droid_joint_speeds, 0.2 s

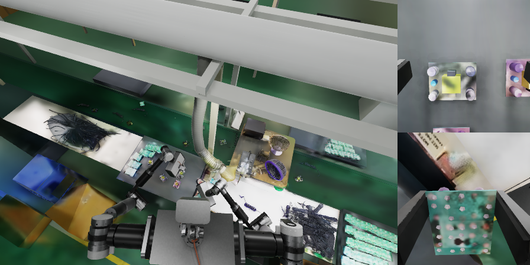R joints 118 -92 -130 -103 24 106 109, 309 -10 76, 15 29 -94, -84 -47 -28, 41. L joints -117 -91 131 -101 -38 111 53, 456 127 121, -11 -30 -95, -94 33 0, 78. Camera -94 -28 1434, 57 3 -82, 5 -100 0

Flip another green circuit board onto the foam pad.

[-0.31, 0.58, 0.17, -0.52, 0.60, -1.06, -0.65, 0.63, 0.34, 0.08, -0.75, -0.25, -0.79, -0.19, 0.34, 0.04]
